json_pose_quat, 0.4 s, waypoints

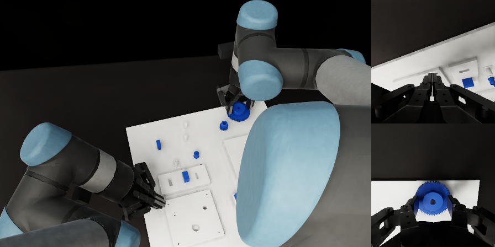R 699 -162 37, 0 0 -100, 24 -97 0, 45. L 436 48 44, -5 -60 -80, 98 -17 7, 1. Camera 153 -10 755, 57 -1 -82, -2 -100 0
{"right": {"position": [0.699, -0.162, 0.037], "rotation": [0.001, 0.992, 0.123, -0.001], "gripper": 0.045}, "left": {"position": [0.436, 0.048, 0.044], "rotation": [0.229, 0.730, 0.604, -0.222], "gripper": 0.001}}

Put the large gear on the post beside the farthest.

{"right": {"position": [0.699, -0.162, 0.038], "rotation": [0.002, 0.993, 0.122, -0.001]}, "left": {"position": [0.428, 0.053, 0.040], "rotation": [0.239, 0.700, 0.632, -0.232], "gripper": 0.000}}
